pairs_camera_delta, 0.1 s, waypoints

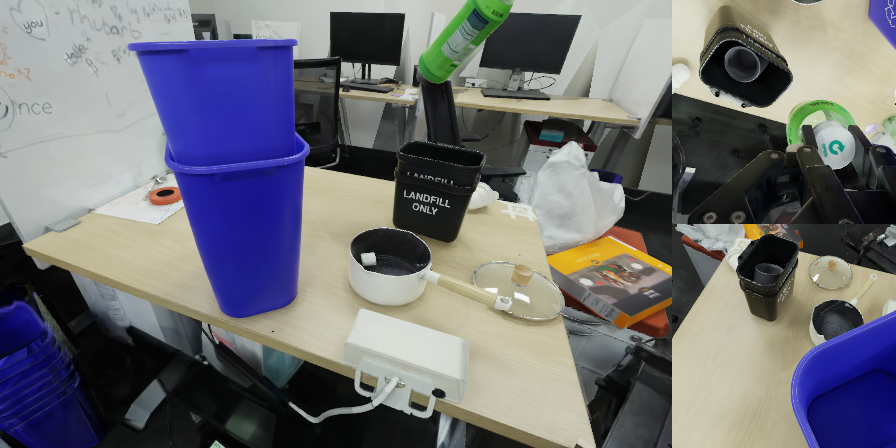R 252 -346 444, -33 54 78, -94 -12 -31, 30. Camera 465, 2 -85 -53

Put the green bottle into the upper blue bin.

position x=-67 y=-53 z=-33 rotation rx=-9.1 ry=+7.3 rz=+14.6 grip=-30
